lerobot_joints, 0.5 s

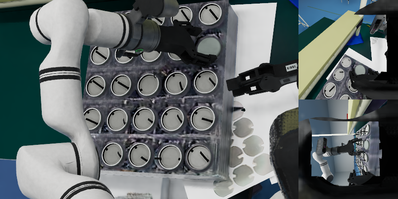R joints 40 111 -151 -41 3 -62 127, 302 118 136, 8 100 0, 0 0 -100, 30. L joints -48 -90 90 59 110 90 -115, 419 162 109, 9 -44 -89, -98 -18 0, 61. Camera 3 16 902, 38 30 -87, -21 -89 -40
{"right_j1.pos": 39.8, "right_j2.pos": 110.7, "right_j3.pos": -151.3, "right_j4.pos": -40.5, "right_j5.pos": 3.5, "right_j6.pos": -61.9, "right_j7.pos": 126.8, "right_grip.pos": 49, "left_j1.pos": -48.3, "left_j2.pos": -90.3, "left_j3.pos": 90.4, "left_j4.pos": 59.2, "left_j5.pos": 109.5, "left_j6.pos": 90.3, "left_j7.pos": -115.3, "left_grip.pos": 99}

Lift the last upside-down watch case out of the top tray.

{"right_j1.pos": 39.8, "right_j2.pos": 110.7, "right_j3.pos": -151.3, "right_j4.pos": -40.5, "right_j5.pos": 3.5, "right_j6.pos": -61.9, "right_j7.pos": 126.8, "right_grip.pos": 50, "left_j1.pos": -48.8, "left_j2.pos": -91.8, "left_j3.pos": 91.5, "left_j4.pos": 57.9, "left_j5.pos": 110.7, "left_j6.pos": 88.8, "left_j7.pos": -114.8, "left_grip.pos": 100}
